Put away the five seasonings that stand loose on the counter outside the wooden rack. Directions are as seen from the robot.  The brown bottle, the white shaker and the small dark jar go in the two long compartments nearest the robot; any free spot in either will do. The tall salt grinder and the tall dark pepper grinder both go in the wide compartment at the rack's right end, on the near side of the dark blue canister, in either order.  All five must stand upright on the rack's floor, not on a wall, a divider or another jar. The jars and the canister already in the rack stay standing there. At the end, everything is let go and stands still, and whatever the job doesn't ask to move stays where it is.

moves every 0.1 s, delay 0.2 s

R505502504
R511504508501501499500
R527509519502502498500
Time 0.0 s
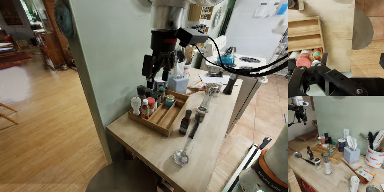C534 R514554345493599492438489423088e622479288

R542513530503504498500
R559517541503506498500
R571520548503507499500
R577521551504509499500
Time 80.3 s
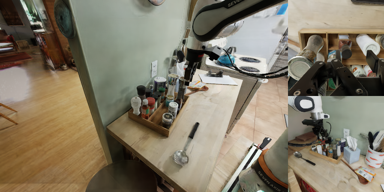C534 R560576394500600500446501416049e621478295

hold
hold
hold
hold
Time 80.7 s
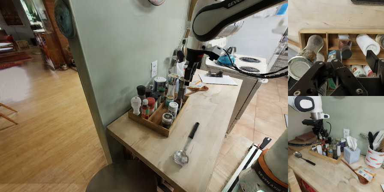C534 R560576394500600500446501416049e621478295

hold
hold
hold
hold
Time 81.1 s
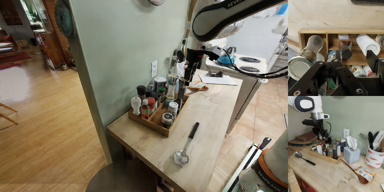C534 R560577394500600500446500416049e621478295

hold
hold
hold
hold
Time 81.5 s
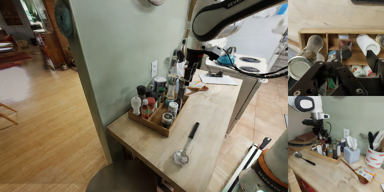C534 R560577394500600500446501416049e621478295

done
